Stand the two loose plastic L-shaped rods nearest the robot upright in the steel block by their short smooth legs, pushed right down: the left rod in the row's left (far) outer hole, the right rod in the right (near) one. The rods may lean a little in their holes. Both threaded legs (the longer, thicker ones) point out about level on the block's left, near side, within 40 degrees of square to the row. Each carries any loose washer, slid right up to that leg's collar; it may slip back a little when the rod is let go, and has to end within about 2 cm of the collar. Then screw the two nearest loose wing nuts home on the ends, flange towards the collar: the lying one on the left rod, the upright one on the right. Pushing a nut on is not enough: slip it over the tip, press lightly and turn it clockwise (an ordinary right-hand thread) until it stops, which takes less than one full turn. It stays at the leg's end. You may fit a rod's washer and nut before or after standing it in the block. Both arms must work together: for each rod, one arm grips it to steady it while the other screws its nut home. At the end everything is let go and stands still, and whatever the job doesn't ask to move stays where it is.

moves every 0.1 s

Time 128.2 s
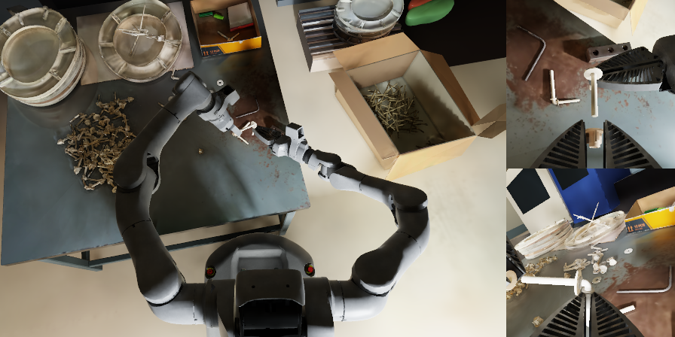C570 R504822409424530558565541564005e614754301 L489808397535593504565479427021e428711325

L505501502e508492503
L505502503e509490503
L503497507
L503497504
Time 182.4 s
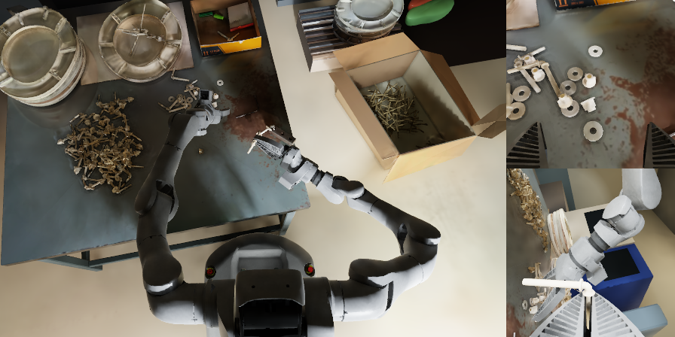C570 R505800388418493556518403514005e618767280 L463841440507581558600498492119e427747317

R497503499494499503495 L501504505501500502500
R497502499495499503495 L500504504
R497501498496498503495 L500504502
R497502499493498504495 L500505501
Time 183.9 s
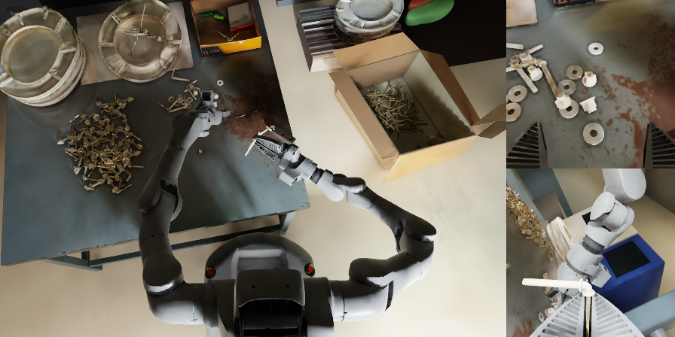C570 R504802389417495555527410533005e616768283 L463844441506581558600499492119e430746318

hold
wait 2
R499503502493499504495
R499506504486498508495
R498506504484499509495
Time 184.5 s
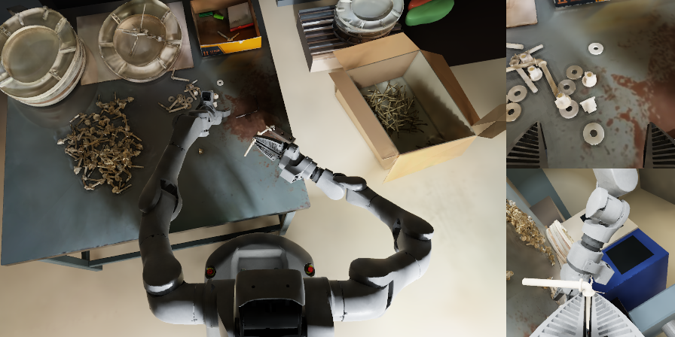C570 R504804391416497555533417545005e615769284 L463844441506581558600499492119e430746318

R497506505484500509495
R497507504484500509495
R497507504484501509495
R497507504483501509495
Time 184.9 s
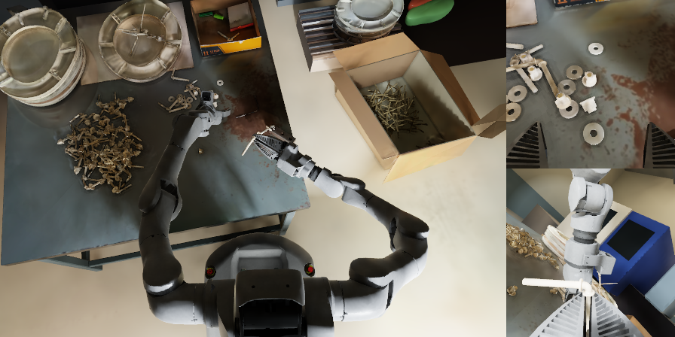C570 R503806393418499557543435563005e613770284 L463844441506581558600499492119e430746318

R497508503483501509495
R496507502483500509495
R497507503483500509495
R497507503484501508495e497505496
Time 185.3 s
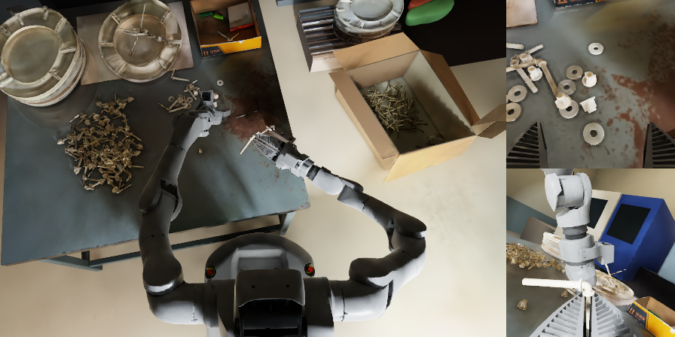C570 R503808395418502557551459575005e612771284 L463844441506581558600499492119e430746318

R497508504484501508495e497506495
R497512502482501509495
R497513502482501509495
R497510504482501508495
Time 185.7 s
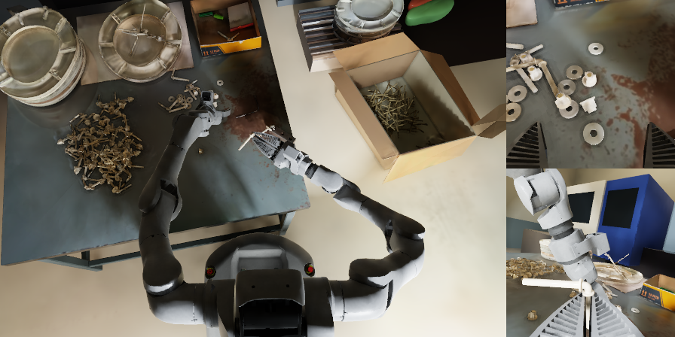C570 R502812397418506558556485581005e611772283 L463844441506581558600499492119e430746318

R497510503482501508495
R497508504483501509495
R499507505483502509495
R498508505483501508495
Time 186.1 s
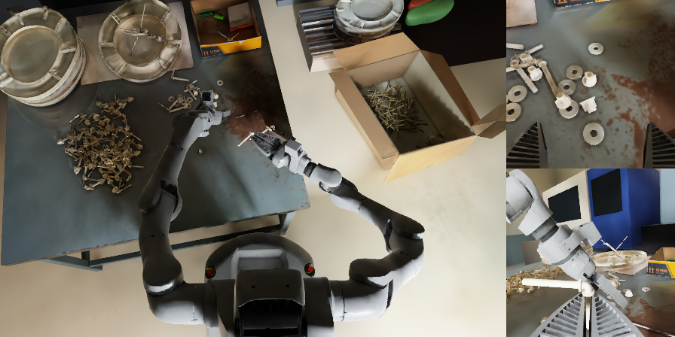C570 R501815399419510557558513580005e611773284 L463844441506581558600499492119e430746318

R497508504483501508495
R497506505483501509495
R496506504483501509495
R497506505483501509495e494505502
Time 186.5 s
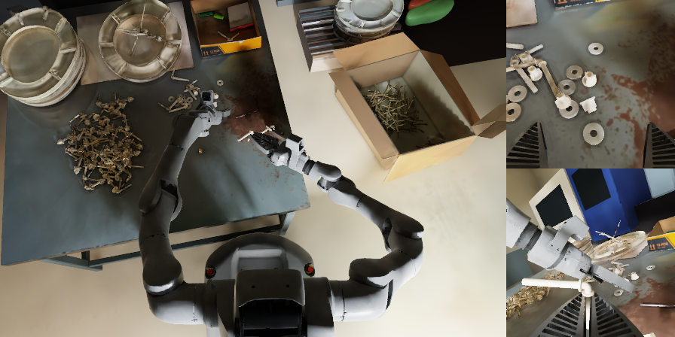C570 R500817401418513556556540573005e610773285 L463844441506581558600499492119e430746318

R498507505483501508495e493505502
R497513500483500508495
R497513499485500507495
R499508501489501505495
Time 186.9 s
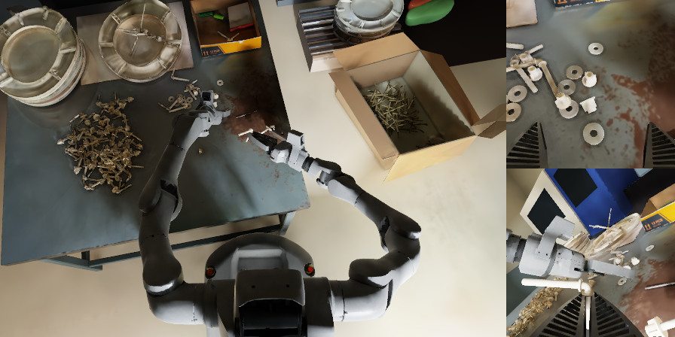C570 R499820402417516554552560561005e607774286 L463844441506581558600499492119e430746318

R499505503490500505495
R499504504489500506495
R499503504492501504495
R499502502494500502495
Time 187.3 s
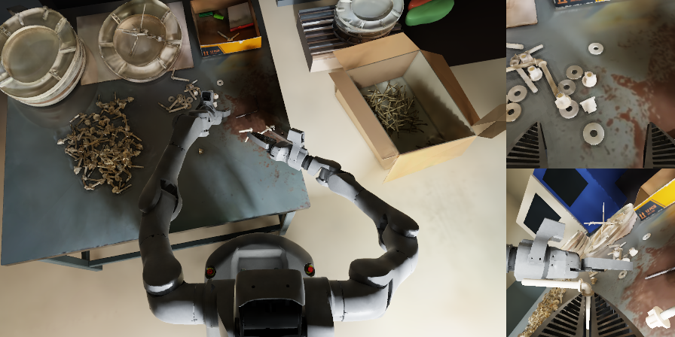C570 R499822403417518552548571552005e606774288 L463844441506581558600499492119e430746318

R500502501495500502495
R500500502497500501495
hold
hold
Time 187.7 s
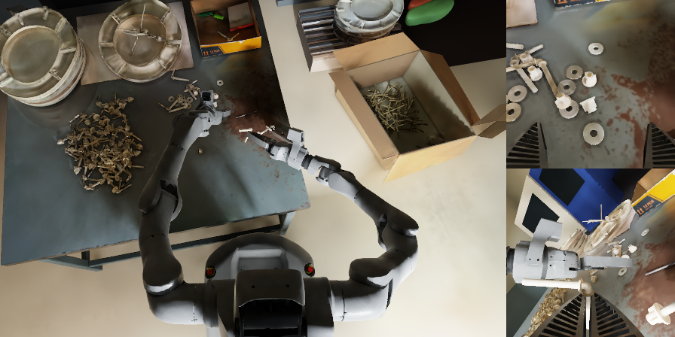C570 R499822403416518551547573550005e605774289 L463844441506581558600499492119e430746318

hold
hold
hold
hold
L500502501
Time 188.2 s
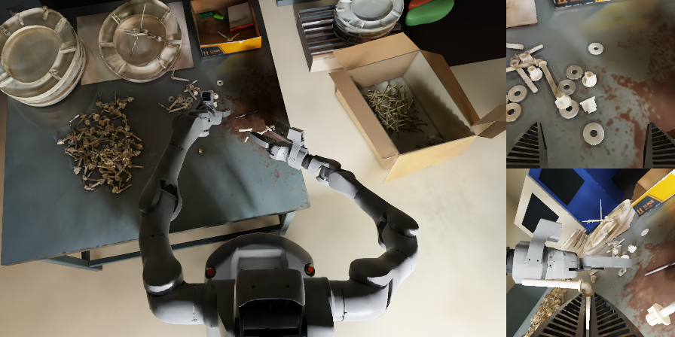C570 R499822404416519551547573550005e605774289 L463845441506581558600499492119e430746318

L500503501
L500505502
L500506502
L500505501
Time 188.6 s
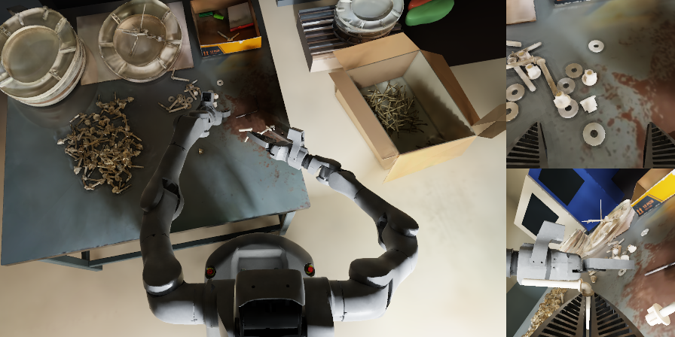C570 R499822404416519551547573550005e605774289 L463847442506581558600499492119e432746319

L501505501500500501500
L501506501
L501505501
L500503501
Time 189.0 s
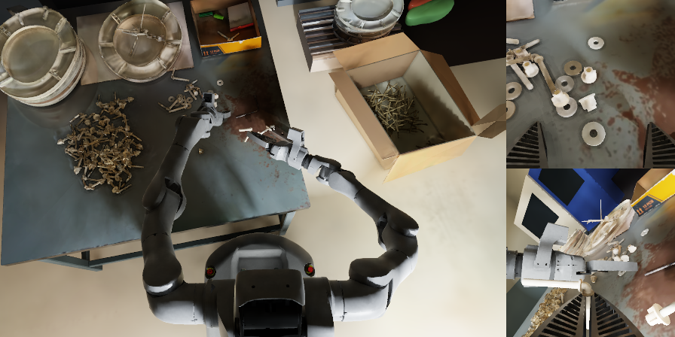C570 R499822404416519551547573550005e605774289 L463849442505581558600500492119e433746320

L500502500
L500501500
L500501500
hold
hold
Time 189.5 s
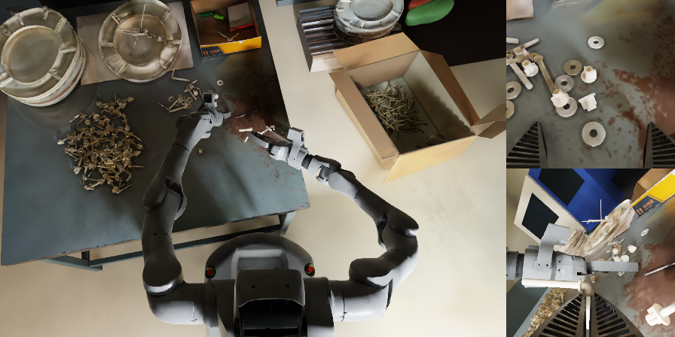C570 R499822404416519551547573550005e605774289 L463849442505581558600500492119e434746320

L500501500500500500495
L500501500500500500495
L500500500500500500493
L500500500500500500493
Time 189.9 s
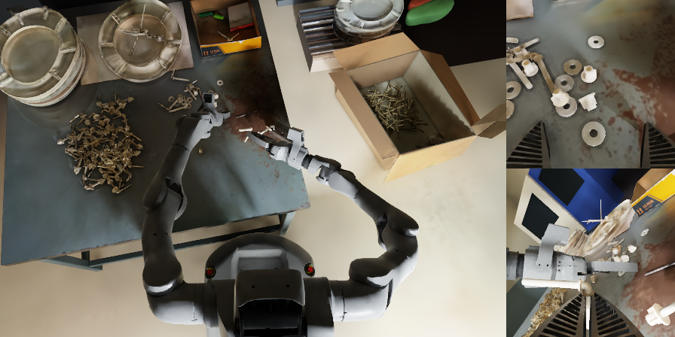C570 R499822404416519551547573550005e605774289 L463849442505581558600500492110e434746320

L500500500500500500493
L500500500500500500493
L500500500500500500493
L500500500500500500493
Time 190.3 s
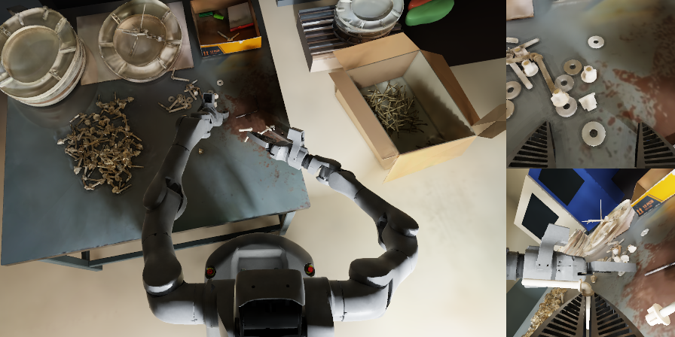C570 R499822404416519551547573550005e605774289 L463849442505581558600500492098e434746320

L500500500500500500493
L500500500500500500493
L500500500500500500493
L500500500500500500493
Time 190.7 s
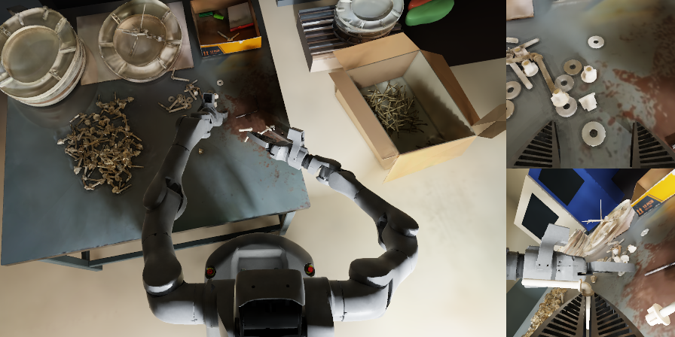C570 R499822404416519551547573550005e605774289 L463849442505581558600500492086e434746320

L500500500500500500493
L500500500500500500493
L500500500500500500493
L500500500500500500493
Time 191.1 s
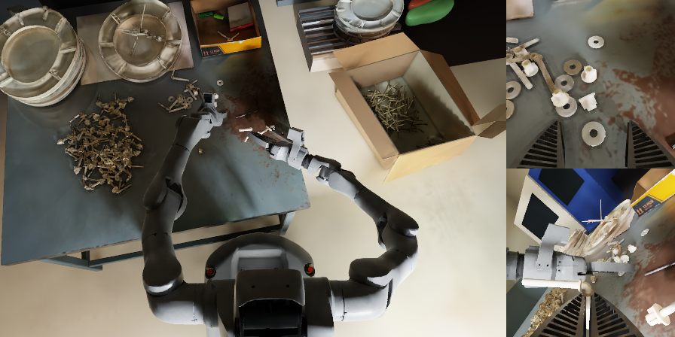C570 R499822404416519551547573550005e605774289 L463849442505581558600500492074e434746320

L500500500500500500493
L500500500500500500493
L500500500500500500493
L499500500500500500493
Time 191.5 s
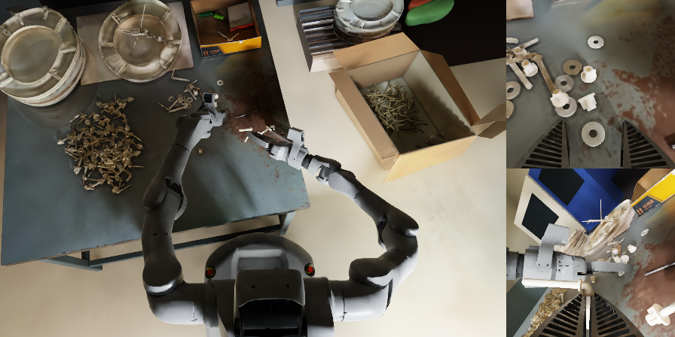C570 R499822404416519551547573550005e605774289 L463849442505581558600500492063e434746320

L499500500500500500493
L500500500500500500493
L500500500500500500493
L500500500500500500493
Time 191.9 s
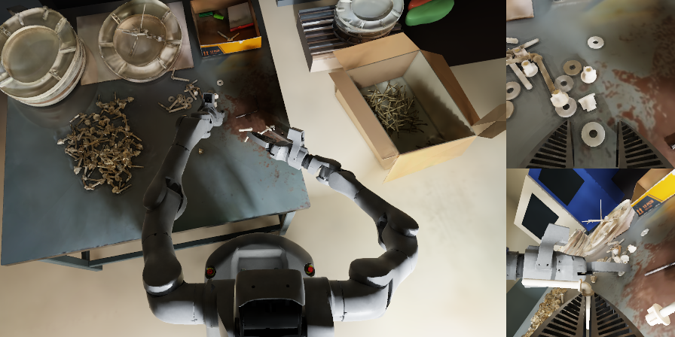C570 R499822404416519551547573550005e605774289 L463849442505581558600500492051e434746320

L500500500500500500493
L500500500500500500493
L500500500500500500493
L500500500500500500493
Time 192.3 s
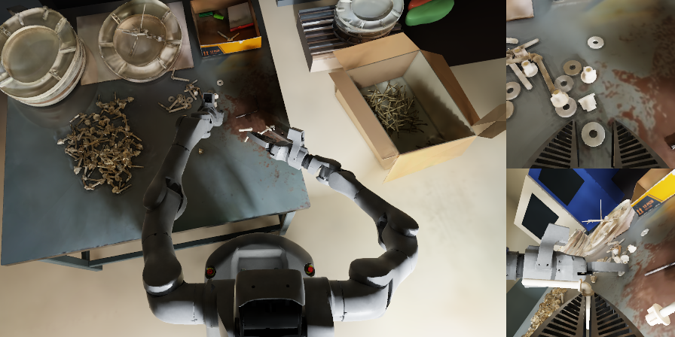C570 R499822404416519551547573550005e605774289 L463849442505581558600500492039e434746320

L500500500500500500493
L500500500500500500493
L500500500500500500493
L500500500500500500493
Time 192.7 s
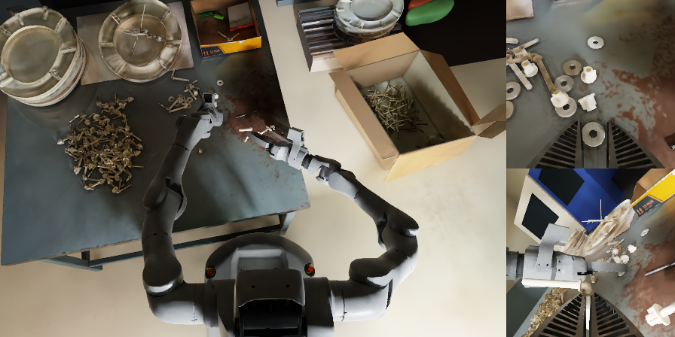C570 R499822404416519551547573550005e605774289 L463849442505581558600500492028e434746320

L500500500500500500493
L500500500500500500493
L500500500500500500493
L500500500500500500493
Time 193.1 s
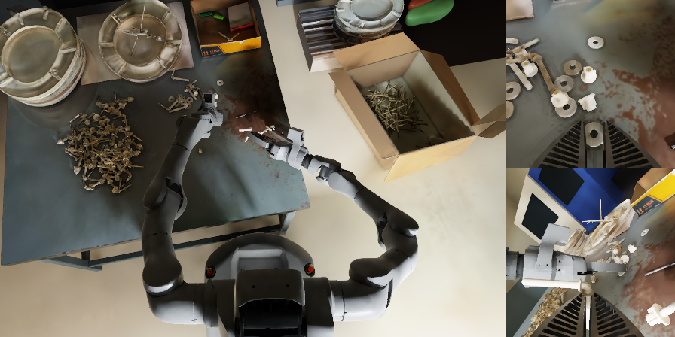C570 R499822404416519551547573550005e605774289 L463849442505581558600500492021e434746320

L500500500500500500495
L500500500500500500495
L500500500500500500507
hold
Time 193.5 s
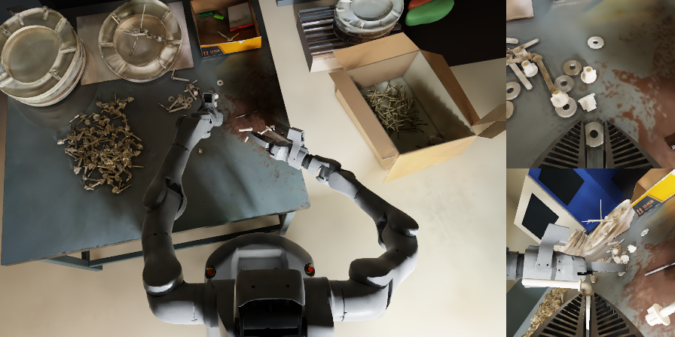C570 R499822404416519551547573550005e605774289 L463849442505581558600500492021e434746320

hold
hold
L500497499
L500493499
L501484495
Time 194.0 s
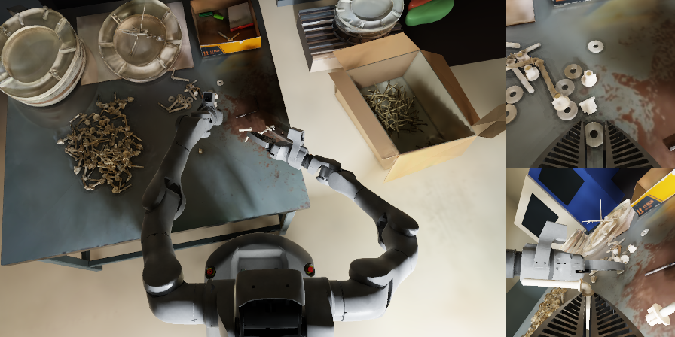C570 R499822404416519551547573550005e605774289 L463847443505581559600501491021e433746320

L501476491500501498500
L505468483503502496500
L507465476505503496500
L512468466508505494500
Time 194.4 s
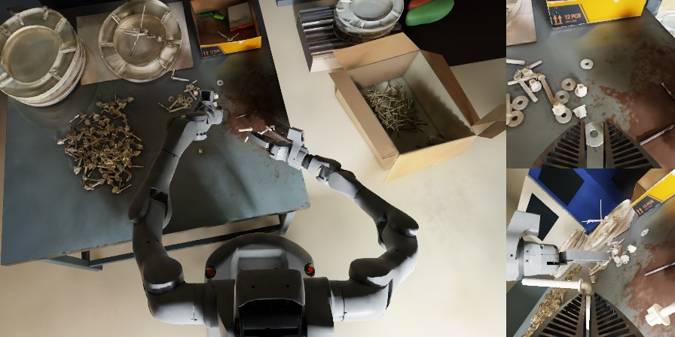C570 R499822404416519551547573550005e605774289 L467831437511576564599495488021e420752310

L516469461510506492500
L516471457511506491500
L517471458511505491500e471525446
L518471458511506491500e476521447
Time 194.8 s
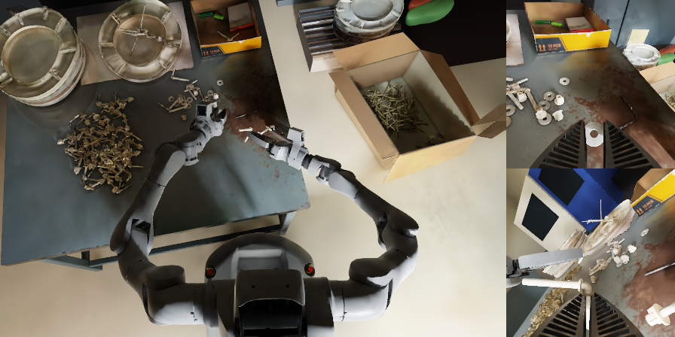C570 R499822404416519551547573550005e605774289 L474815423525561575597486479021e407761290

L522473456510506491500
L520472457511506491500
L521469458511506490500
L519470459511506491500
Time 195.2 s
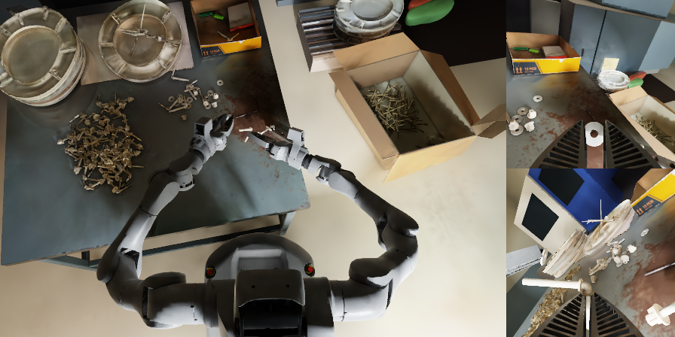C570 R499822404416519551547573550005e605774289 L483800409539543581592478468021e399764271

L519471461511506491500
L517483470508505493500
L514494480505503495500
L511496489503502496500
